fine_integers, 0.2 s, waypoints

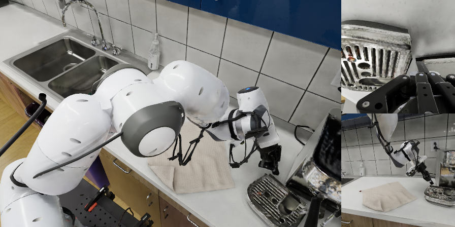R 582 -440 69, -9 -55 -83, 98 -17 1, 0. Camera 2 -362 832, 58 39 -72, 56 -83 0
58204,-43991,6861,20631,17261,-6191,43

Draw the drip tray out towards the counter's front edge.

58744,-45398,4485,20822,17457,-6015,0
